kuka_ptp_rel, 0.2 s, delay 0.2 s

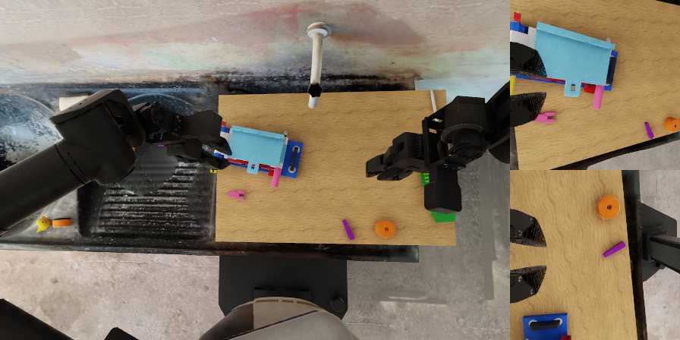R joints 82 -117 -75 -95 -10 -52 74, 356 -220 150, -22 30 -93, 19 95 26, 24. L joints 61 125 55 -112 59 30 -51, 399 129 151, -15 -49 -86, -99 9 11, 18. Camera 281 -5 890, 12 9 -99, 1 -100 -9

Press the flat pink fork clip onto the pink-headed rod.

R: GRIP(25.3)
L: PTP_REL {A1 -0.34, A2 0.01, A3 -0.36, A4 0.07, A5 0.14, A6 -0.23, A7 0.01}
L: GRIP(17.8)
